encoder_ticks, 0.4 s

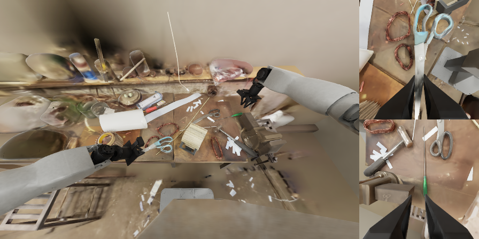R joints -75 -49 94 62 -13 1 83, 650 -365 131, -25 21 -95, 96 22 -20, 29. L joints 42 89 -85 -127 48 23 9, 345 276 98, 30 -45 -84, -85 -52 -2, 18. Torso joints -240. Base. Camera 160 62 726, 54 1 -84, 0 -100 -1
1191,1493,3118,2751,1898,2060,2997,29,2522,3059,1076,601,2598,2315,2151,18,-240,0,0,2048

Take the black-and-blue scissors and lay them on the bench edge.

1244,1574,3089,2600,1948,2166,3013,31,2473,3035,1040,665,2594,2248,2108,0,-240,0,0,2050
